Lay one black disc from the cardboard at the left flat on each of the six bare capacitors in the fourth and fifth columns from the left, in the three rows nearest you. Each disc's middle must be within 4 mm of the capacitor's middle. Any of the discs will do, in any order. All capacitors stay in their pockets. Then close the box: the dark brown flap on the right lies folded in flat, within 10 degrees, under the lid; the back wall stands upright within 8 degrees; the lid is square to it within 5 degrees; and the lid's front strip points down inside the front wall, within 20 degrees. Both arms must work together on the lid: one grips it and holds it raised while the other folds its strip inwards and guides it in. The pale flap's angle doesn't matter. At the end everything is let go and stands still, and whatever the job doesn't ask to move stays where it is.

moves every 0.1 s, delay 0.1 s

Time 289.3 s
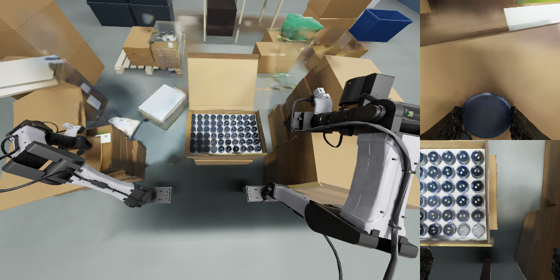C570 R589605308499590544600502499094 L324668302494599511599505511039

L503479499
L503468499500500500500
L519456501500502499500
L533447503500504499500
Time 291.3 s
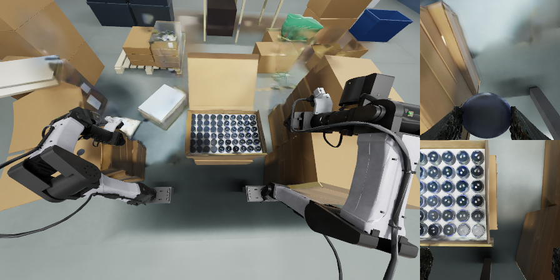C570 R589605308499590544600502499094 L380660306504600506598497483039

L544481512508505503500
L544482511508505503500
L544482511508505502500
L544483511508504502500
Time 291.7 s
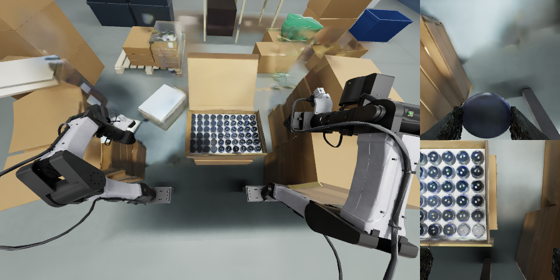C570 R589605308499590544600502499094 L395659308504600507597497475039

L543484510508504502500
L545484509508504502500
L545484509508504501500
L543483510508504501500
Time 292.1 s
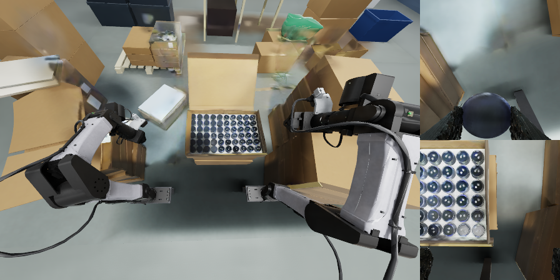C570 R589605308499590544600502499094 L409660310505600507595497468039

L543484510508503501500
L544484509508503501500
L544485508508503501500
L543485508508504501500
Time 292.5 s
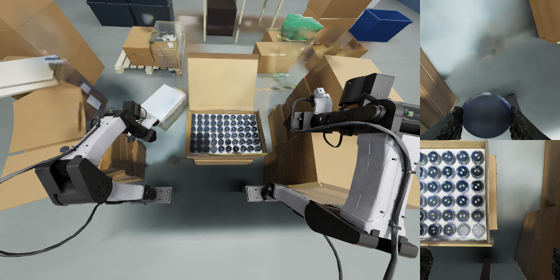C570 R589605308499590544600502499094 L424659312506600507592497462039

L542485508508504501500
L542485509508503501500
L542486511508503501500
L543486514508503500500
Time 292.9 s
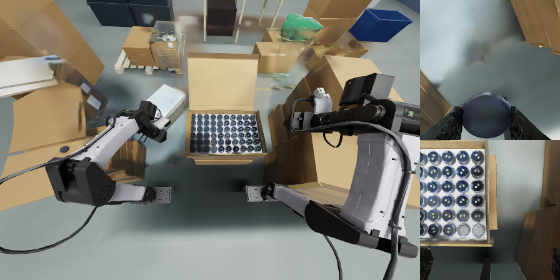C570 R589605308499590544600502499094 L438659312507599507589497455039

L542486517508503500500
L544486517509504500500
L545485517509504500500
L545485516509504500500
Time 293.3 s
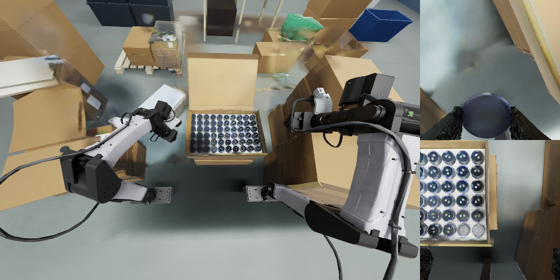C570 R589605308499590544600502499094 L452660313508599507586496450039

L545485516508504499500
L546485516508504499500
L546485515508504499500
L547485514508504499500
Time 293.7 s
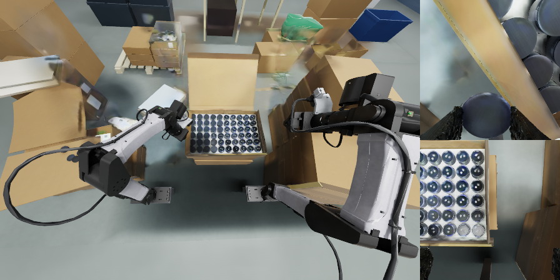C570 R589605308499590544600502499094 L466661315509599507583497444039

L547484513508504499500
L546484513508505498500
L546485512507505498500
L546485510506505499500
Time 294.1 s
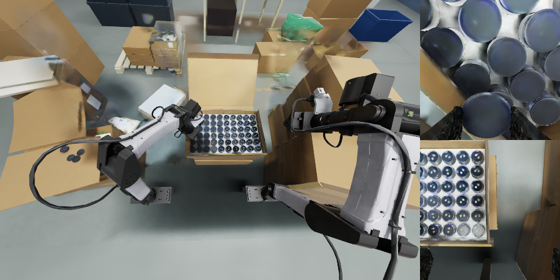C570 R589605308499590544600502499094 L480661318511599509579497439039

L546485509506505499500
L545486506505505500500
L543487504505505500500
L541488504504505500500
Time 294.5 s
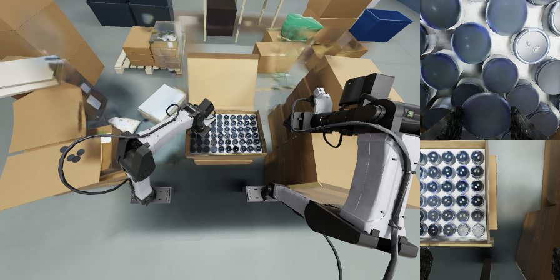C570 R589605308499590544600502499094 L495662321513599511575497434039

L527487502504503500500
L520493502504502500500
L514497501504501500500
L516500503505501499500
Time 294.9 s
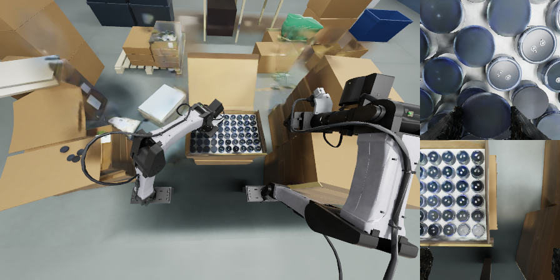C570 R589605308499590544600502499094 L504664322514598510572497431039

L518499504506502498500
L518495505507502497500
L518493507507502497500
L516493507507501497500
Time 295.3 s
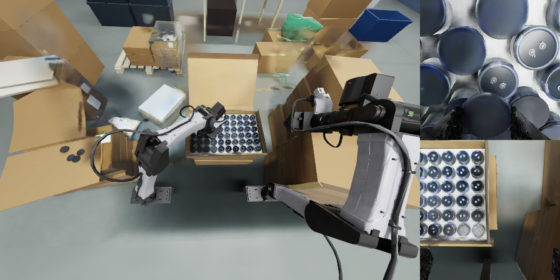C570 R589605308499590544600502499094 L506668321513599509571497430039

L514494506507501497500
L514493507508501497500
L513493506507501497500
L510495504506501498500
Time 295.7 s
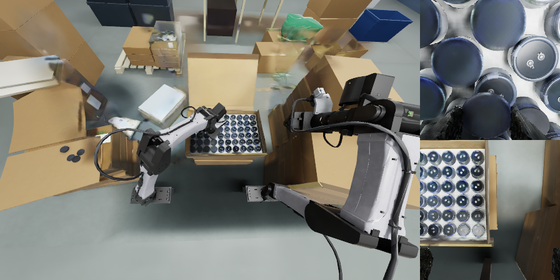C570 R589605308499590544600502499094 L507670322514598510571497430039

L508495502505500499500
L507494501505500499500
L507493501505500499500
L507492501505501499500
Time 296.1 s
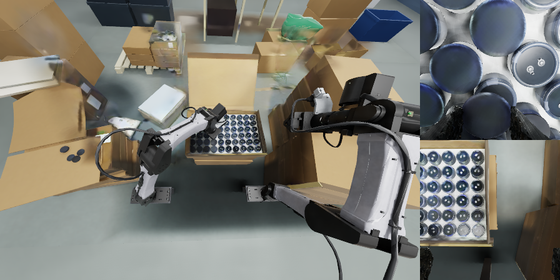C570 R589605308499590544600502499094 L508671323515598511571497430039

L507491501505501499500
L506490501505501499500
L504491502504500499500
L501491503503500499500
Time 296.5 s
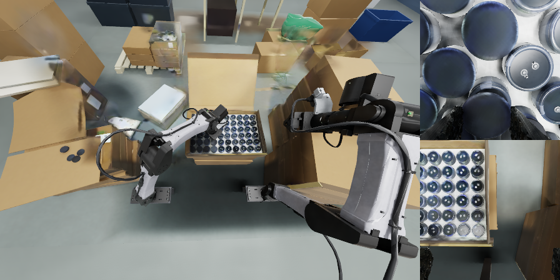C570 R589605308499590544600502499094 L509671322514598513570499429039

L501490503
L501490502
L501491502
L501491502
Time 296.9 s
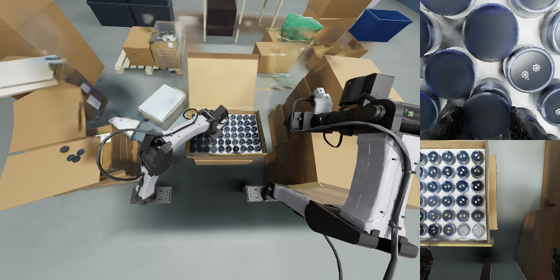C570 R589605308499590544600502499094 L509671323514598514570500429039

L501491501
L500494501
L500497501
hold
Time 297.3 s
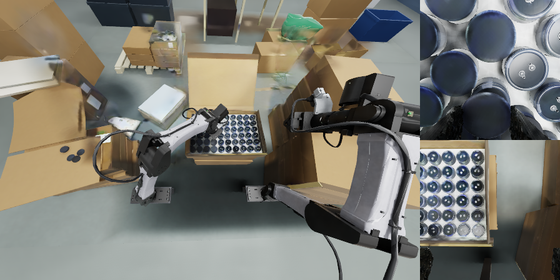C570 R589605308499590544600502499094 L510669323515598516570500429039

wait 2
L501504499
L502507498498500501500
L502508498
L502511498
L502514498498501502500
L502517498497501502500
L502516498497501502500
L502516498497500502500
L502516498497500502500
L502516498497500502500
L502516498497500502500
L502516498497500502500
L501515498498500502500
L501510498
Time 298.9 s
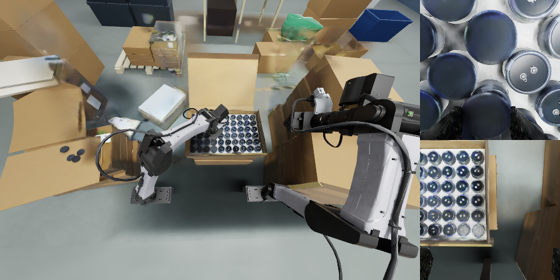C570 R589605308499590544600502499094 L510671323514598514570500429039

L501503499
hold
hold
hold
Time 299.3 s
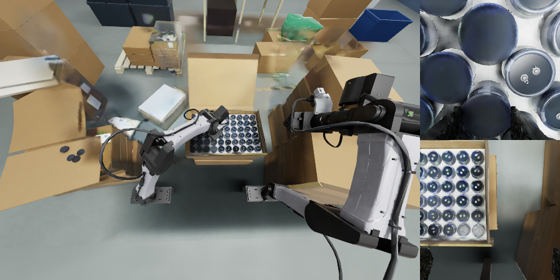C570 R589605308499590544600502499094 L510672323513598513570500429039

hold
L501500500500500500514
L501500500500500500506
hold
hold
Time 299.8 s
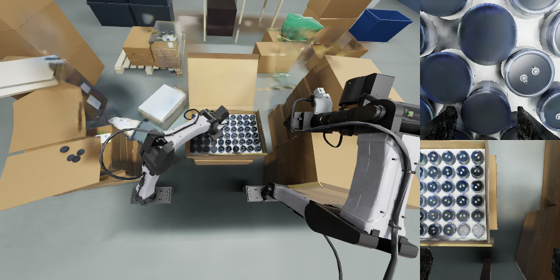C570 R589605308499590544600502499094 L510672322514598514570500429047

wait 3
L500495501501500499500
L500488501502500498500
L498478500501500499500
L495467500
L478458497500498500500
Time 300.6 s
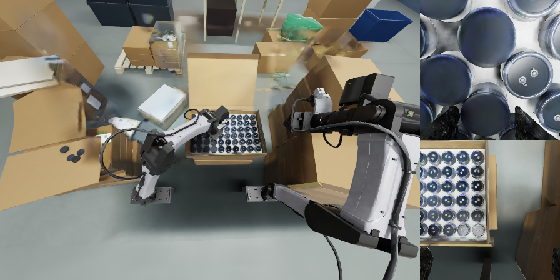C570 R589605308499590544600502499094 L511671323514598514570500429045

L458454492499496502500
L445460488498495502500
L437469489498494502500
L439481490498494502500
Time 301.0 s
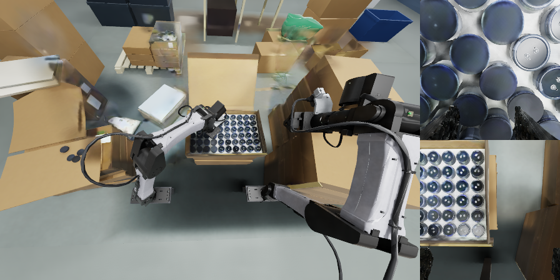C570 R589605308499590544600502499094 L503662322514598515573500432045

L443490488498495502500
L447491488499496501500
L450489490500496500500
L452486493502496499500
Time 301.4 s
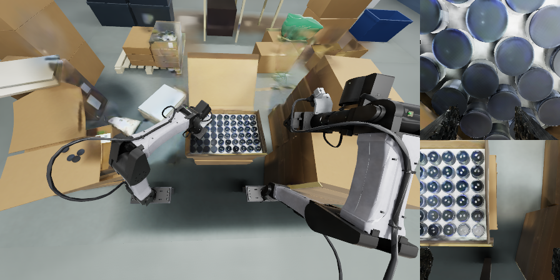C570 R589605308499590544600502499094 L486661318509599512578500438045

L452486494503496498500
L453488492502497498500
L453489492502497499500
L453490492502497499500
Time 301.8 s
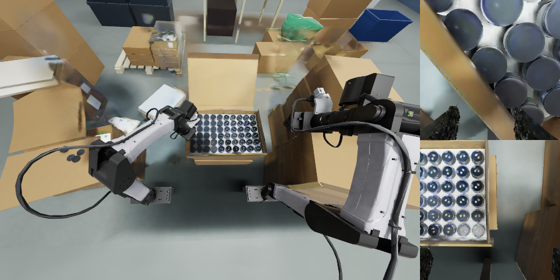C570 R589605308499590544600502499094 L471659317507599512582501443045

L454491491502497499500
L453491490501497498500
L454491489501498498500
L455492489501498498500
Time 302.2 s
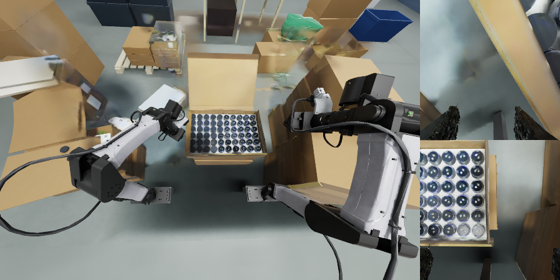C570 R589605308499590544600502499094 L457658315506599513586502449045

L456493487501498499500
L456494486501498499500
L457494485500498499500
L456494485500498498500
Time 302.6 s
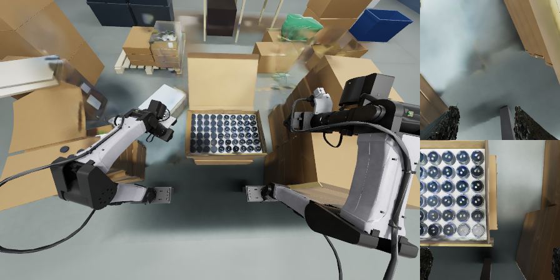C570 R589605308499590544600502499094 L442657314504599514589502455045

L456495484500499498500
L458496483500499498500
L459496482500499499500
L459496482499499499500
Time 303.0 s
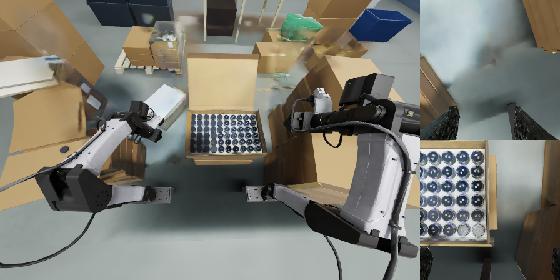C570 R589605308499590544600502499094 L427657313503599515592503461045

L460496481499499499500
L460496480499499498504
L461496479498500498500
L463496478498500498500
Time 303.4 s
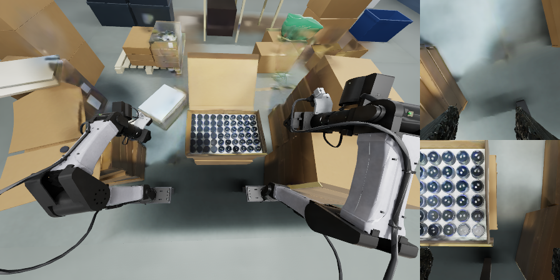C570 R589605308499590544600502499094 L413656312502599516594504467048

L463495479498500498500
L463495481498500498500
L463494483499499498500
L463495485499499498500
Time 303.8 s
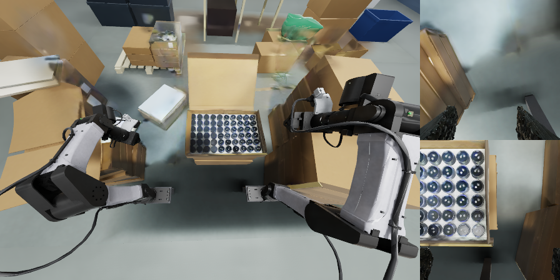C570 R589605308499590544600502499094 L398656308500599515596504473049

L464497485498499497500
L465498486498499497500
L465498486498499497500
L465498485498499497500
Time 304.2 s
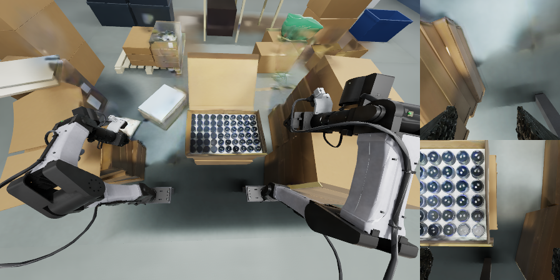C570 R589605308499590544600502499094 L384655306498599515597505478049

L465497485498499496500
L465497485498499496500
L466497485498498496500
L468498485498498496500
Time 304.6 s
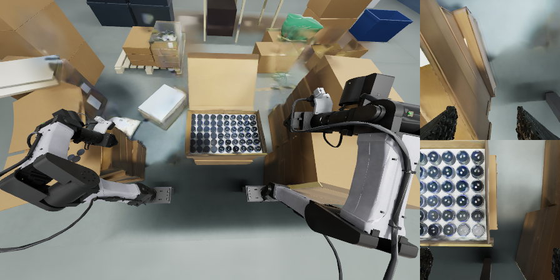C570 R589605308499590544600502499094 L369655304496599514598506484049

L468498485498498496500
L467498484499498496500
L467498484499498496500
L467498484499498496500
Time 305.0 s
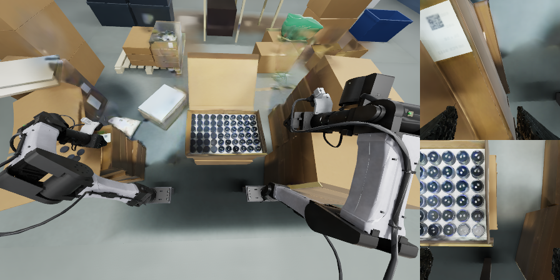C570 R589605308499590544600502499094 L354655301495599513599507489049

L467498485498498495500
L469499486498497495500
L469500484498497495505
L470500483498497495505
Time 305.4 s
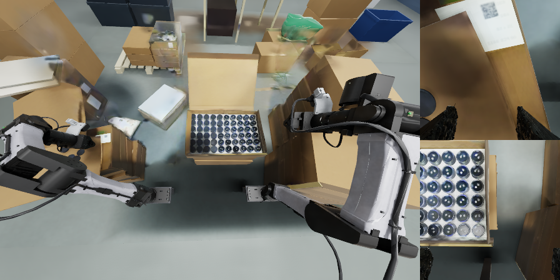C570 R589605308499590544600502499094 L339654300493599513600508495050

L470500482498497495500
L471505483498497495500
L476509483498497495500
L482512484498498494500
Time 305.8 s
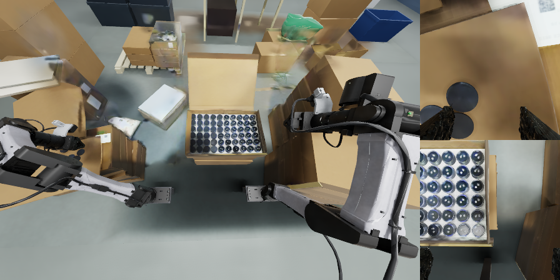C570 R589605308499590544600502499094 L325655298491599513600509500053

L487511486498499495500
L494507488499500495500
L499508489499501495500
L501509490499501496500
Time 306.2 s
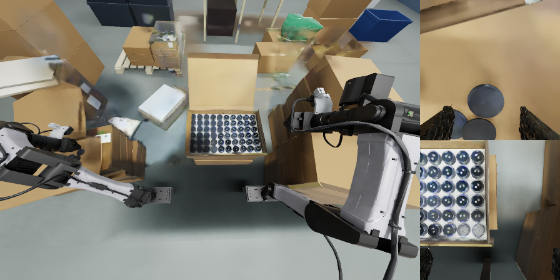C570 R589605308499590544600502499094 L319658297491599512600509503053

L501511490499501496500
L500511491500501496500
L499512491500500497500
L498512491
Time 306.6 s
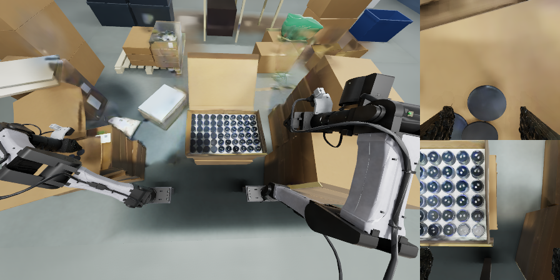C570 R589605308499590544600502499094 L318660296492599511600508502053

L498512492
L498513492
L500513492500501497500
L502511492500501497500
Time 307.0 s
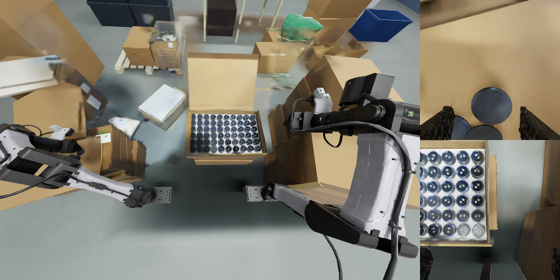C570 R589605308499590544600502499094 L317662296492599512600508503053

L503508492500501497500
L504507492500501497500
L504506492500501497500
L504507491500501496500
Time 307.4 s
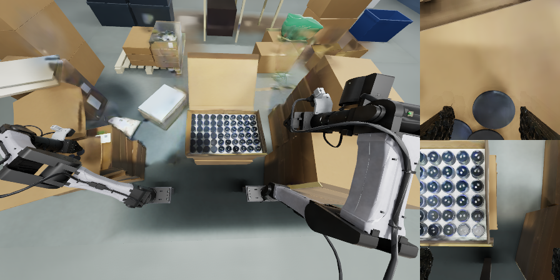C570 R589605308499590544600502499094 L316663296491599512600508503053

L504504493500501497500
L503501496
L504501499
L503499502
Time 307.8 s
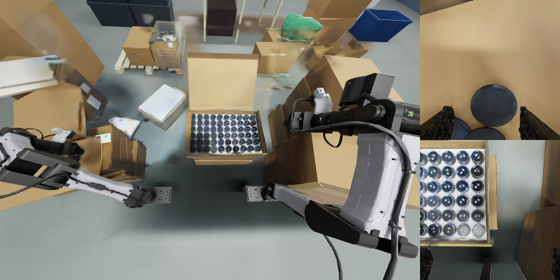C570 R589605308499590544600502499094 L317664293493599511600507502053

L502498501
L502498501
L501498500
L501498500
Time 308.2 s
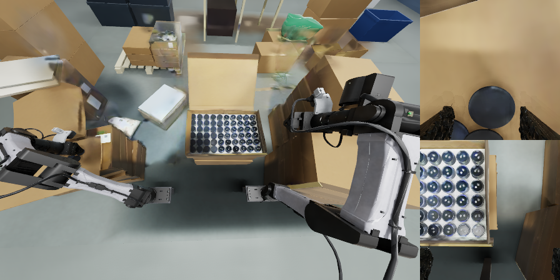C570 R589605308499590544600502499094 L317665294494599512600506502053

L501498500
L501498500
L501498500
L501498500
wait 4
L499498500
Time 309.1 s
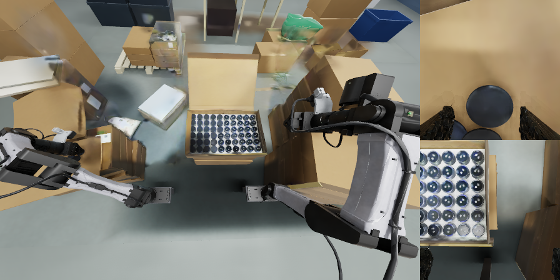C570 R589605308499590544600502499094 L317665293494599512600505502053

L499498500
L499498501
L499502500
L499505499500499499500
L500507499
L500510499499499498500
L500513499
L501516498498499497500
L501516498498499497500
L501516498498499497500
L501515498499499497500
L500513498499499497495
L500511499499499498495
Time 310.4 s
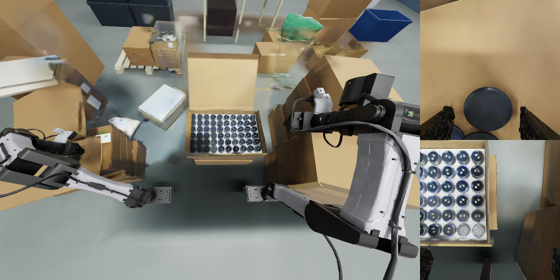C570 R589605308499590544600502499094 L318666293496599511600504502052

L500507499499499499495
L500505499500499499495
L500505499500499499495
L500504499500500499495
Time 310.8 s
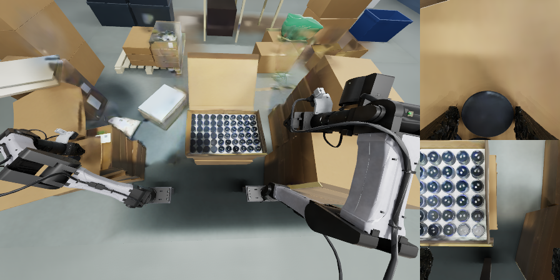C570 R589605308499590544600502499094 L317667293496599511600504502045

L501504499499500499495
L502504499499500499495
L502504499499500499495
L502504499499500499495
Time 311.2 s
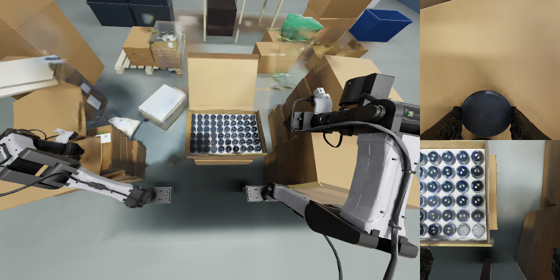C570 R589605308499590544600502499094 L317667293496599511600504502039

L502504499499500499495
L502504499499500499495
L502504499499500499508
L502504499
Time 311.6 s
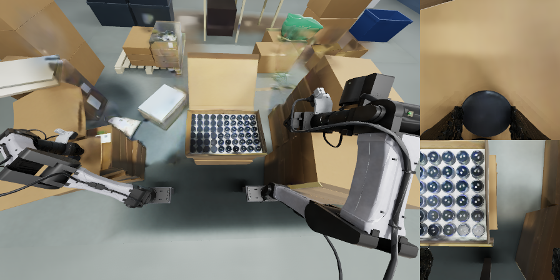C570 R589605308499590544600502499094 L317667293496599511600504502039

L502504499
L502504499
L502504499
L502504499
L502504499
L502504499
L502497499500500500506
L502490500501501501500
L503479500
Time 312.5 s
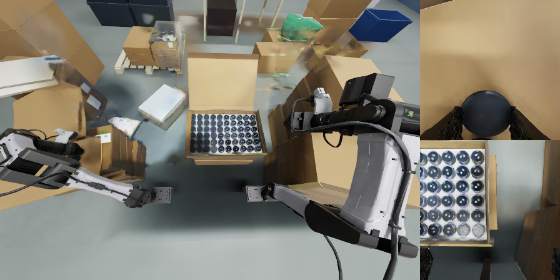C570 R589605308499590544600502499094 L317667293496599511600504502039

L503469499500500500500
L519457500500502499500
L532447501500504500500
L547455501501506500500
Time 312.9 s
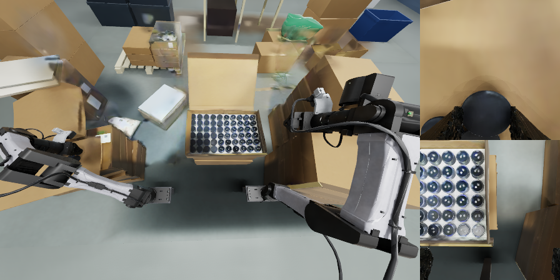C570 R589605308499590544600502499094 L319665293499600509600501503039

L552456504503507503500
L549459508505507506500
L540465512506507508500
L535471513507506509500
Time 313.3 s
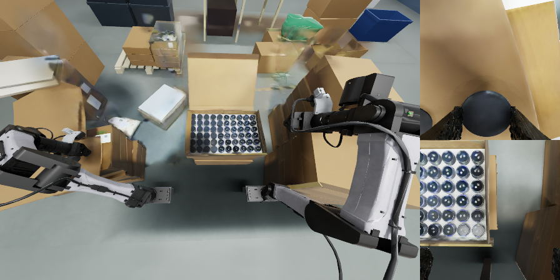C570 R589605308499590544600502499094 L337660290507600505600493497039

L534474513508506509500
L536474513508506509500
L536473514509506510500
L535473514509506509500
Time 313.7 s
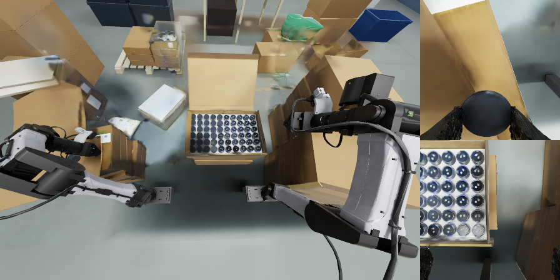C570 R589605308499590544600502499094 L351660291508600504599492491039

L536475514509506509500
L536477513509506508500
L538478512509506507500
L538479512509505507500
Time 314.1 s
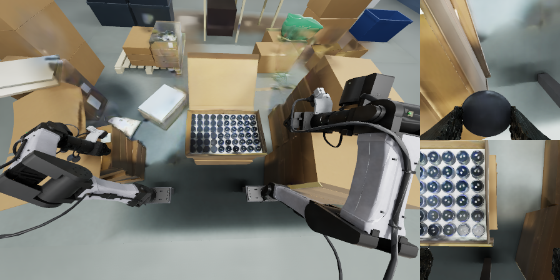C570 R589605308499590544600502499094 L365659292507600505599493485039

L539479512509505507500
L539480512509505507500
L539481511509505506500
L539482511509505506500
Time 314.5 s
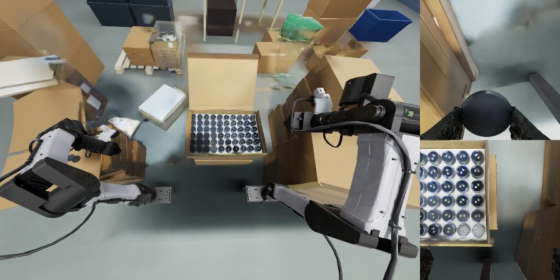C570 R589605308499590544600502499094 L379658293507600505597494478039

L539483510509504505500
L540484510509504505500
L541484510510504504500
L540485510510504504500
